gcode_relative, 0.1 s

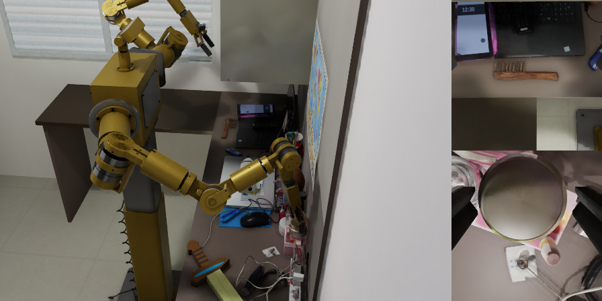R 628 -290 137, 23 9 -97, 33 -94 -1, 68. L 205 561 450, 58 2 -81, 1 -100 -2, 91. Camera 485 -1560 1322, -8 82 -56, 100 10 0

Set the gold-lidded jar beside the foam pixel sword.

T1 G91 G1 X0.0 Y0.0 Z0.0 A0.1 B-0.1 C-0.2 S67.3
